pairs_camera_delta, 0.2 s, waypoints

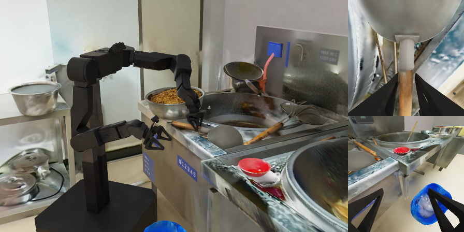R -39 128 1631, 88 44 -15, -32 35 -88, 99. L 132 64 1922, 22 95 23, -48 30 -82, 36. Camera 789, 0 -94 -34

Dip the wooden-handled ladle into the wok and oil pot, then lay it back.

R: position x=+0 y=+0 z=+0 | L: position x=-3 y=+7 z=+4 rotation rx=+0.0 ry=+0.1 rz=+0.4
